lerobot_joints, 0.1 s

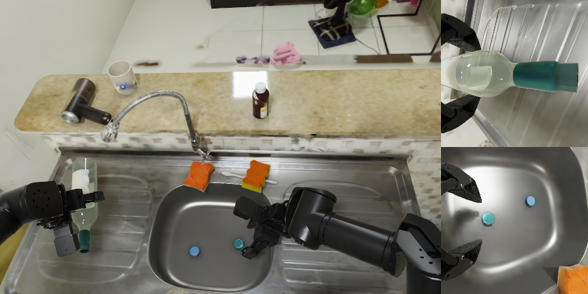R joints -74 -13 100 -69 -55 35 23, 491 84 51, 9 50 -86, 98 -18 0, 75. L joints -129 66 -157 -78 -48 -26 -19, 529 568 190, 46 17 -87, -34 94 0, 76. Camera 97 10 1067, 59 15 -80, 10 -99 -11
{"right_j1.pos": -74.3, "right_j2.pos": -13.5, "right_j3.pos": 100.3, "right_j4.pos": -69.3, "right_j5.pos": -55.4, "right_j6.pos": 34.6, "right_j7.pos": 22.8, "right_grip.pos": 81, "left_j1.pos": -129.1, "left_j2.pos": 66.3, "left_j3.pos": -157.4, "left_j4.pos": -78.1, "left_j5.pos": -48.3, "left_j6.pos": -26.3, "left_j7.pos": -18.8, "left_grip.pos": 83}

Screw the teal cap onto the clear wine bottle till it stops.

{"right_j1.pos": -74.4, "right_j2.pos": -13.1, "right_j3.pos": 100.8, "right_j4.pos": -69.0, "right_j5.pos": -55.1, "right_j6.pos": 34.6, "right_j7.pos": 23.2, "right_grip.pos": 81, "left_j1.pos": -129.1, "left_j2.pos": 66.3, "left_j3.pos": -157.4, "left_j4.pos": -78.1, "left_j5.pos": -48.3, "left_j6.pos": -26.3, "left_j7.pos": -18.8, "left_grip.pos": 38}
